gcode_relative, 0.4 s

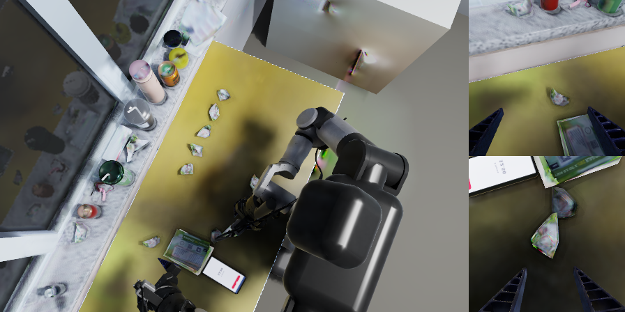R 229 47 73, 19 47 -86, 93 -38 0, 57. L 435 318 223, 77 -21 -61, -26 -97 1, 103. Camera 253 53 1429, 7 -16 -98, -91 -41 0

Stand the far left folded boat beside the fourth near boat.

T1 G91 G1 X-5.8 Y2.7 Z0.5 A0.5 B0.1 C1.1 S58.3
